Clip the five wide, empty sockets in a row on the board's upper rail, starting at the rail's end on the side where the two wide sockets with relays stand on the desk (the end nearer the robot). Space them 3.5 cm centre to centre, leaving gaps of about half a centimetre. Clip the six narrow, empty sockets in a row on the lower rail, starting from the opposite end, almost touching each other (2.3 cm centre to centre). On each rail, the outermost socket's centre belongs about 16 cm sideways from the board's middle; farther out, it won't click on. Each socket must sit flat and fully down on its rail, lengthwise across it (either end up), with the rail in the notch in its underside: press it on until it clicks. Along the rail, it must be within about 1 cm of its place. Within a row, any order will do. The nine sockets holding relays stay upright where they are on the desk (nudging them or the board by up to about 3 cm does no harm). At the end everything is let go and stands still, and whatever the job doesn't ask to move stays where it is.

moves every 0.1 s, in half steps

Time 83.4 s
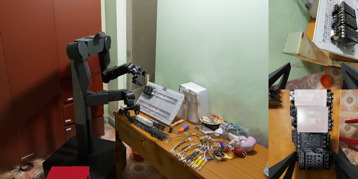C520 R500709677519594471418499443068e421671679 L525663760573562471439539431099e442665828

R499442498494500494490
R519428512501498485490
R541424525504498477490
R558426536509498473490
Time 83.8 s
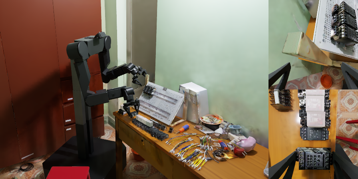C520 R501700680525593472418505443068e422671679 L525663760573562471439539431099e442665828

R568432546515496471490e534496534
R565442549518496472490e531496533
R556446543518500474490
R559442534516500473490
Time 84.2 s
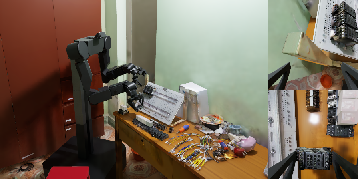C520 R512692690539590483422523443068e428670685 L525663760573562471439539431099e442665828

R557442533516500473490
R559436540519500472490e535488509
R563432545523498468490e534488507
R568420535517496464490
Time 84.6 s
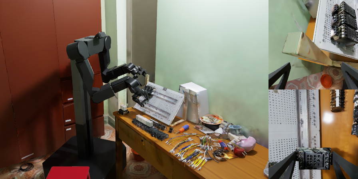C520 R523684699554584496428544446068e432669689 L525663760573562471439539431099e442665828

R560420542523498464490
R550424537526500465490
R526452514516502479490e509496490 Le500500500
R504478494505504492490e511494460 Le500500500
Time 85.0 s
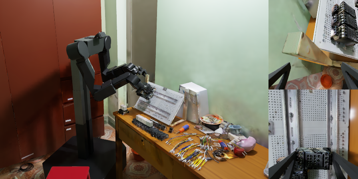C520 R531674708568573510438564455068e434668696 L525663760573562471439539431099e442665828

R501486480492500496490e509494450 Le500500500
R507478485496500495490e512494464 Le500500500
R525454510508496480490
R522458507506498481490e507496491 Le500500500
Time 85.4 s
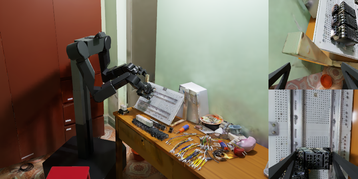C520 R533672707571569511442567453068e435668690 L525663760573562471439539431099e442665828

R506480498506504494490e508496480 Le500500500
R517476511507498489490
R518472504506498487490e508496486 Le500500500
R507484495504504494490e510494479 Le500500500
